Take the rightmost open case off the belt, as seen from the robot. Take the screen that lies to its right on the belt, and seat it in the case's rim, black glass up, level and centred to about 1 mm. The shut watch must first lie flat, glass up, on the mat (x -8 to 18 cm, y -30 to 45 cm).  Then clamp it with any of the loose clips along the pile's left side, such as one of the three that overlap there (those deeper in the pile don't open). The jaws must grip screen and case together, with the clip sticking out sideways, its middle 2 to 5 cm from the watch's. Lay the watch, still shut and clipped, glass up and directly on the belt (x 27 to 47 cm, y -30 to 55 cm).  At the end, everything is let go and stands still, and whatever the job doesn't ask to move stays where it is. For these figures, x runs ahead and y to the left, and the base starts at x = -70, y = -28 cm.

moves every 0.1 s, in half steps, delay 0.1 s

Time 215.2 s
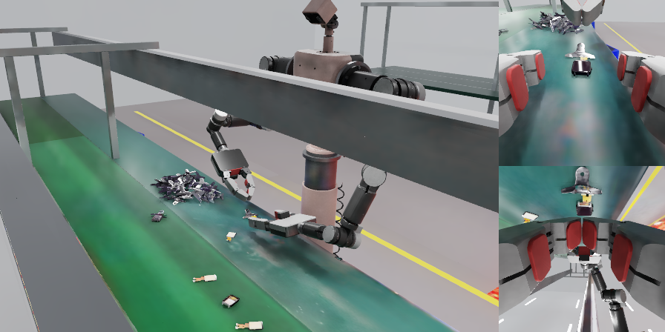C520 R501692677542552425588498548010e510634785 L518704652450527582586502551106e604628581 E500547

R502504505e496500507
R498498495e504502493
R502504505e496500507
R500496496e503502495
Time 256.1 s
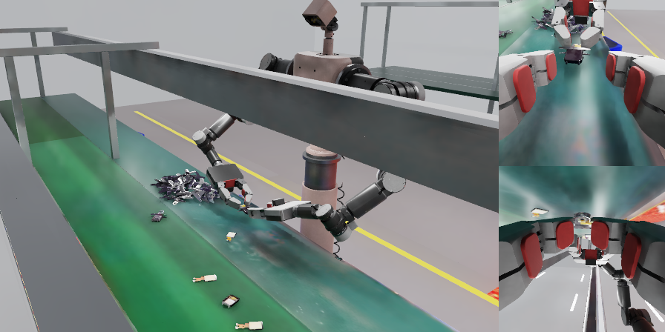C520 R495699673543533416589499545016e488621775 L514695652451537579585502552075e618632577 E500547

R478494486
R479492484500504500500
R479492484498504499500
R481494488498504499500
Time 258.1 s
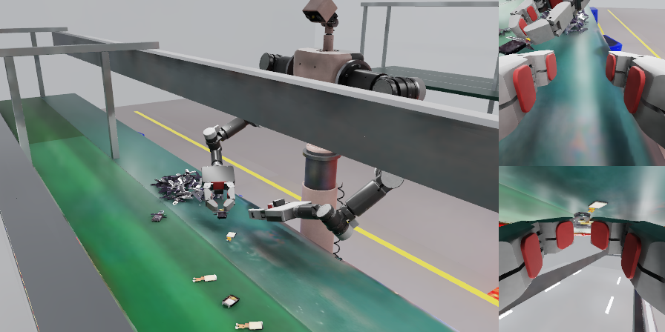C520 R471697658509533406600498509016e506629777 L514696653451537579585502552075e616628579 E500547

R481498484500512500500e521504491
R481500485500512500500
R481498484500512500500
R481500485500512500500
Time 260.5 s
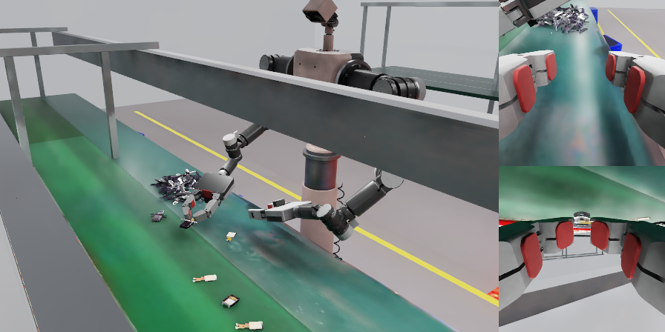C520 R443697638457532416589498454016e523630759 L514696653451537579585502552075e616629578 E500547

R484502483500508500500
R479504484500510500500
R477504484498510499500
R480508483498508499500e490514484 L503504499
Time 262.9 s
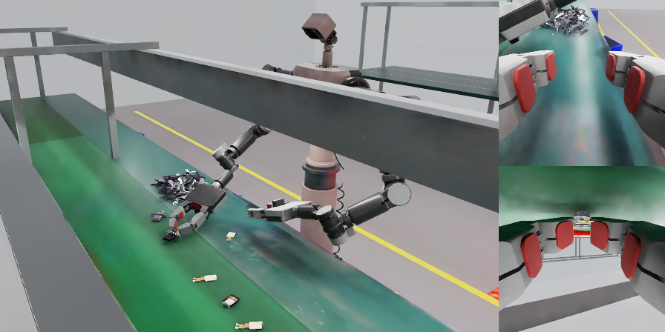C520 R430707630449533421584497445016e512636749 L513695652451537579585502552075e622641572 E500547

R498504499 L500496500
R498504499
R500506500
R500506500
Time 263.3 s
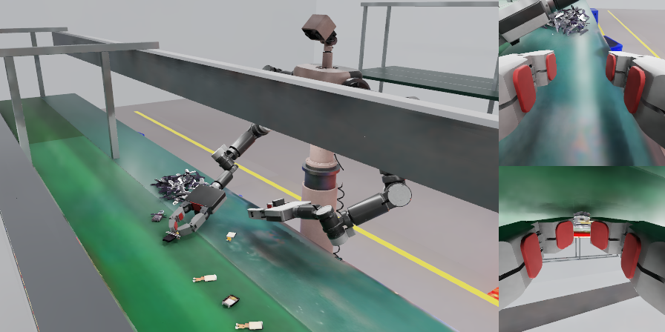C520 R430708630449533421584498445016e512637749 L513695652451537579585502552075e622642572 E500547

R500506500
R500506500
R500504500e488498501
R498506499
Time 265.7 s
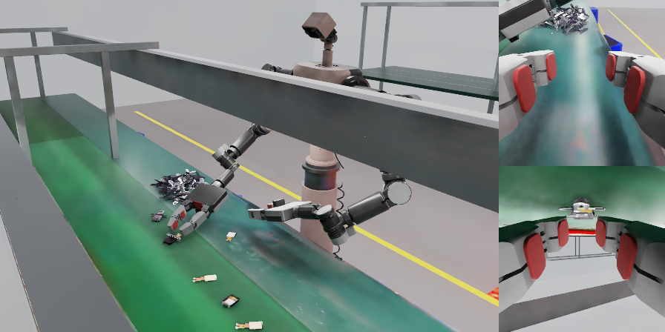C520 R427703633447532422582498443045e511638757 L514695652451537579585502552075e622640572 E500547

R564454542e464548646 L500508500
R596464546499492493500e479530631 L500508500
R562466553 L500506500
R527474543 L502504501
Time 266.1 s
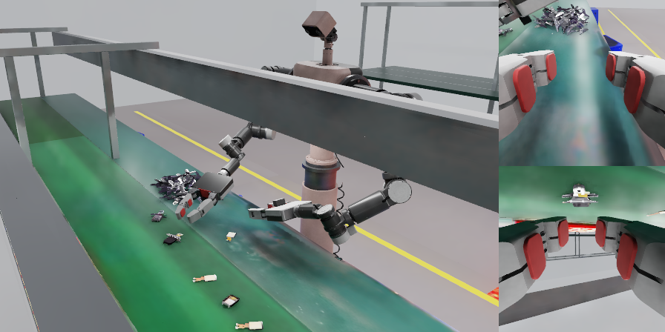C520 R439693642449532420584497445045e506645778 L514695652451537579585502552075e622639573 E500547

R520482526
R509490514
hold
hold
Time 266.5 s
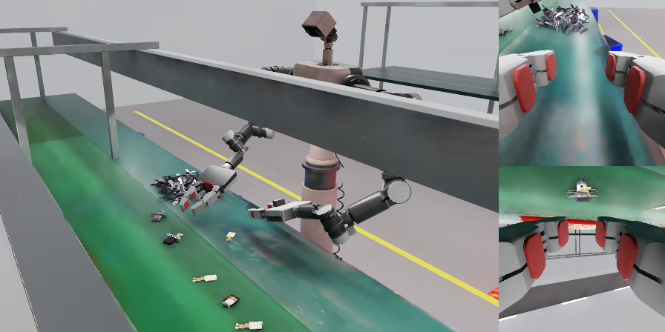C520 R441691646449532420584497445045e506645785 L514695652451537579585502552075e622639573 E500547

hold
hold
hold
hold
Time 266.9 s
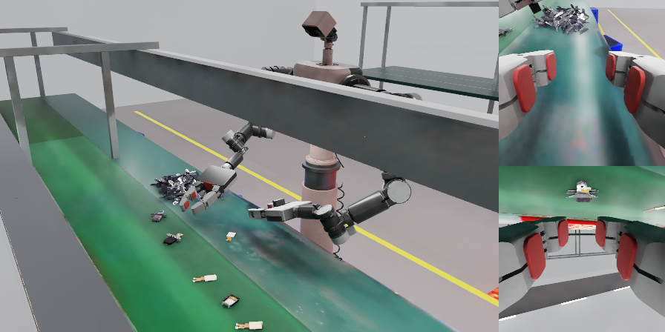C520 R441691646449532420584497445045e506645785 L514695652451537579585502552075e622639573 E500547

hold
hold
hold
hold
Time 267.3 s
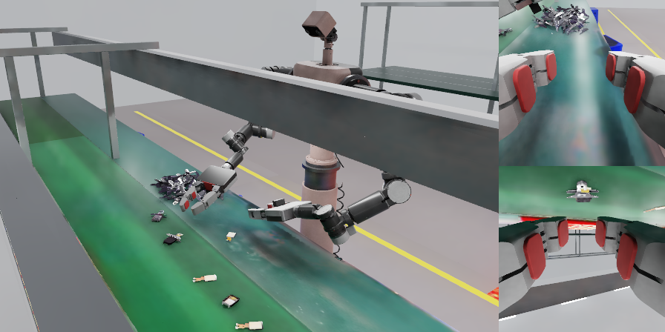C520 R441691646449532420584497445045e506645785 L514695652451537579585502552075e622639573 E500547

hold
hold
hold
hold
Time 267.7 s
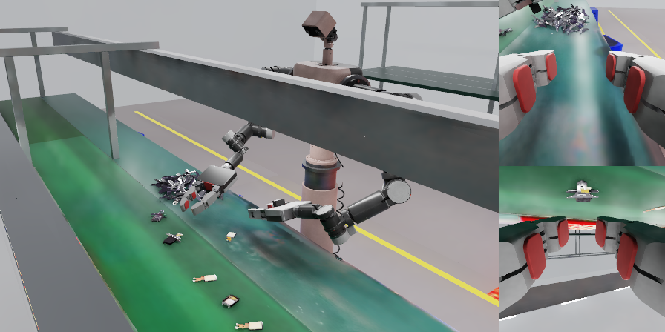C520 R441691646449532420584497445045e506645785 L514695652451537579585502552075e622639573 E500547

done
